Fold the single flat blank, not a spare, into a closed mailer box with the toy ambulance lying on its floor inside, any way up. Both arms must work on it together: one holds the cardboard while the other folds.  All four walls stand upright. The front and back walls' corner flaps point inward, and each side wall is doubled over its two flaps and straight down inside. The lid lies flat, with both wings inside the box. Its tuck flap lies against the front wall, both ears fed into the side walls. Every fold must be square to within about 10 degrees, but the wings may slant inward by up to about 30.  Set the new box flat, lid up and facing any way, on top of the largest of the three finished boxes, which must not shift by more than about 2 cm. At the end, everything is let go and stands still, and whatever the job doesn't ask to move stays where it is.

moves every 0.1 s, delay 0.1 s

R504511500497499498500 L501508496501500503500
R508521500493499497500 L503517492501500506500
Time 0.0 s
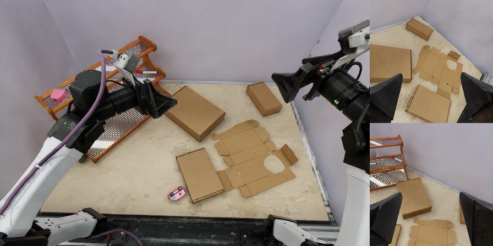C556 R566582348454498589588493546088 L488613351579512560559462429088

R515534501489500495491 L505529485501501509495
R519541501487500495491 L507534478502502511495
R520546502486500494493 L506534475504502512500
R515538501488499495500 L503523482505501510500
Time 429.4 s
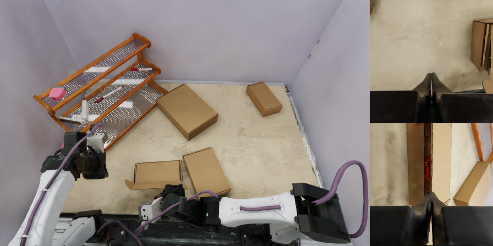C556 R484687309435556552494429570001 L428692322514591539599486496000

R478482495499497513499
R478482495499497513499
R481484495499498512499
R483484496499498511499
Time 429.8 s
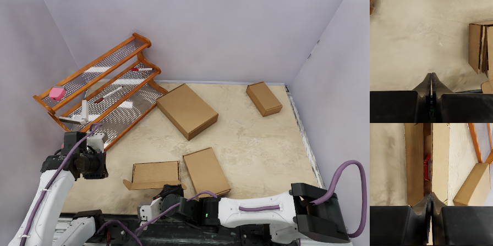C556 R482687308433554551496429570001 L428692322514591539599486496000

R486486498499498509499
R490489499499499507499
R493491500499500505499
R496494501499501503499
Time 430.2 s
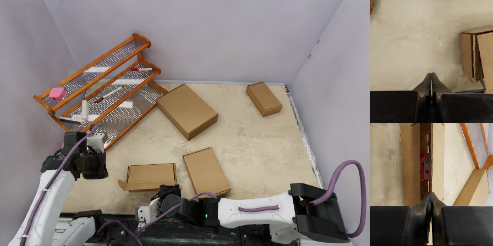C556 R479684307429550550499429570001 L428692322514591539599486496000

R498496501
R498497501
R499497501
R499497501
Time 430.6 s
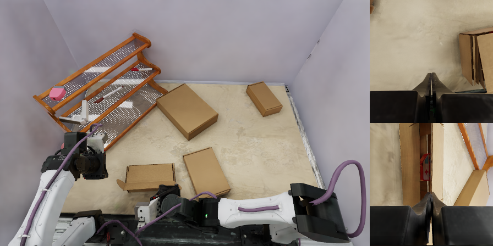C556 R478684307428549549500429570001 L427693322514591538599486496000

R499497501
hold
hold
R502502501
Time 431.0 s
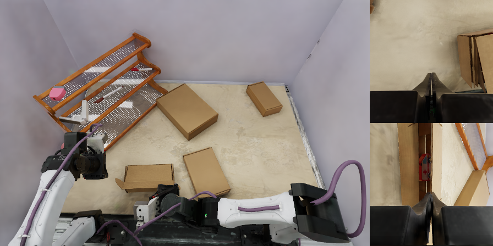C556 R478682307428548550501429571001 L427693322514591538599486496000

R502503501
R503503501
R502503501
R503503503502501498499
R504504505504503498499
R505506508506505496499
R506508512509507495499
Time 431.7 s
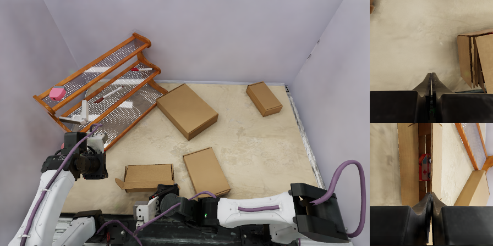C556 R478683308428548550501429571001 L427693322514591538599486496000

R505507512511508496499
R504505511513507497499
R502502506515505500499
R502503502517504501499
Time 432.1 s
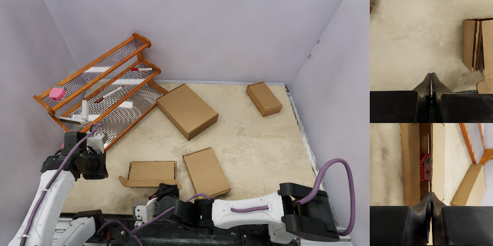C556 R478686310433549556501426567001 L427693322514591538599486496000

R503506499517503501499
R505509496517502501499
R506509497517502501499
R507508499517502501499
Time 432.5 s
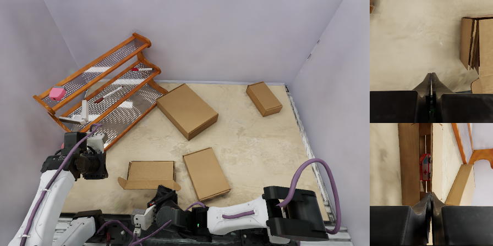C556 R477689308434541563501417555001 L427693322514591538599486496000

R507507499516502501499
R507507500514502501499
R507506500514502501499
R507506500513502501499
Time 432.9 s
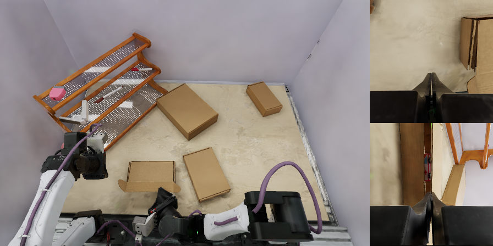C556 R477693307434533567502411545001 L427693322514591538599486496000

R508503501510502501499
R508503500509502500499
R508503500508501500499
R509505500508501499499
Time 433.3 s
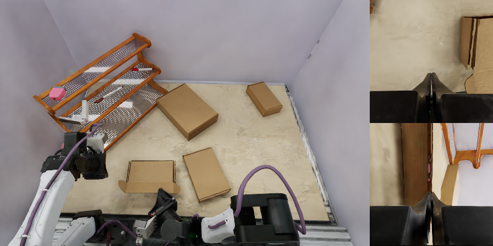C556 R477695307434527570502408538001 L427693322514591539599486496000

R510507499507501498499
R510506499505501497499
R510504500504501498499
R510504500503501497499
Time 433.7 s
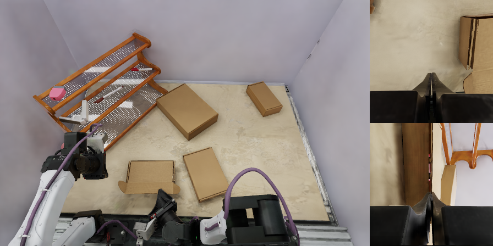C556 R476696306434524571502406534001 L427693322514591539599486496000

R510504500503501498499
R510504500502501497499
R510504500502501497499
R510504500502501497499
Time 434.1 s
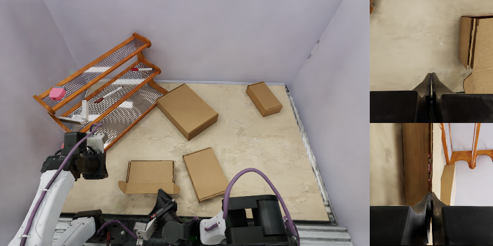C556 R477696306434524571502406533001 L427693322514591539599486496000

R509503500502501498499
R507502500502501498499
R505501501
R503500501
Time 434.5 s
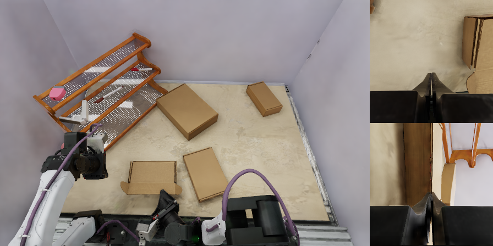C556 R478697306434523571501405532001 L427693322514591539599486496000

hold
hold
hold
hold
